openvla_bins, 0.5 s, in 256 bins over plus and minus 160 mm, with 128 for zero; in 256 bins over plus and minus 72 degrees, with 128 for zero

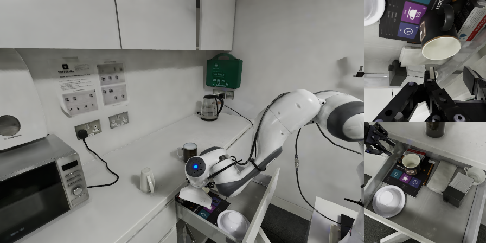R 96 317 892, 14 48 86, -94 -21 27, 44. Camera 612, -2 -93 -36

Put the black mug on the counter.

142 140 152 114 139 133 119
